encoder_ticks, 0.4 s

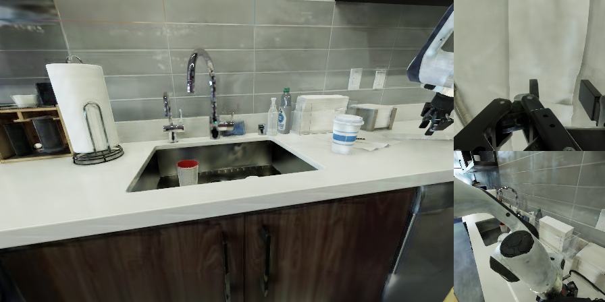R joints -29 24 -24 -118 42 162 -133, 403 -558 43, 30 -31 -90, -65 62 -43, 44. Camera 117 520 231, 85 -42 -32, -46 -89 -4
1723,2324,1771,710,2524,3895,531,44

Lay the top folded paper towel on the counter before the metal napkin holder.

1816,2167,1659,650,2321,3803,692,74
